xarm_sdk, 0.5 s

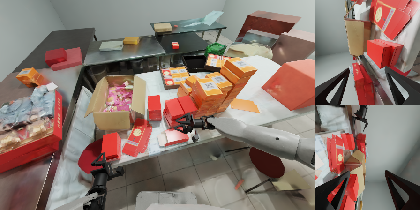R 483 -42 247, -6 100 -1, 1 1 100, 89. L 309 357 163, 90 20 -38, -37 -9 -93, 89. Base. Camera 158 62 828, 63 1 -77, 1 -100 -1
right.set_servo_cartesian([483.3, -42.1, 247.0, 90.7, -0.5, -176.6])
right.set_gripper_position(842)
left.set_servo_cartesian([309.5, 356.6, 163.1, -112.1, -0.5, -77.4])
left.set_gripper_position(842)
base.move(0.0, 0.0, 0.0)

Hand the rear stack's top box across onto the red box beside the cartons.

right.set_servo_cartesian([483.5, -42.2, 246.9, 90.7, -0.5, -176.7])
right.set_gripper_position(850)
left.set_servo_cartesian([303.9, 355.6, 179.2, -109.9, -0.4, -77.3])
left.set_gripper_position(850)
